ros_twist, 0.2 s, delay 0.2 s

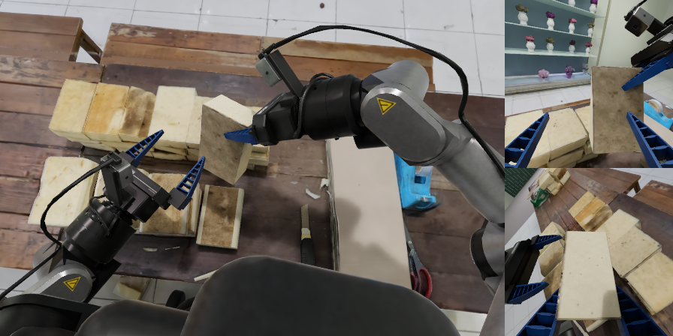R 382 95 313, -5 80 -60, 80 -33 -50, 49. L 325 195 300, 91 -41 -5, -39 -90 17, 100. Camera 137 16 883, 30 6 -95, 21 -98 0

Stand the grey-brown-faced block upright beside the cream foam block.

right_twist: {linear: {x: -0.025, y: -0.029, z: -0.020}, angular: {x: -0.01, y: -0.11, z: 0.04}}
right_gripper: {position: 0.008}
left_twist: {linear: {x: 0.000, y: 0.000, z: 0.000}, angular: {x: 0.00, y: 0.00, z: 0.00}}
left_gripper: {position: 0.101}
